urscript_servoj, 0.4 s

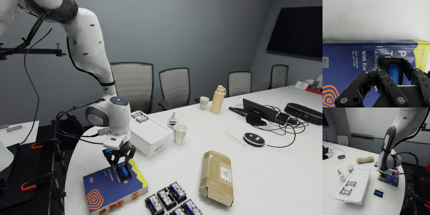R joints 7 42 -8 -135 45 175 44, 440 -64 64, -1 0 -100, 100 4 -1, 43. Camera 293 -611 664, 47 76 -45, 87 -49 8
servoj([0.1287, 0.7267, -0.1326, -2.3520, 0.7827, 3.0532, 0.7630])
rq_move(132)

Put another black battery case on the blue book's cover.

servoj([0.1327, 0.7267, -0.1384, -2.3520, 0.7827, 3.0532, 0.7631])
rq_move(248)
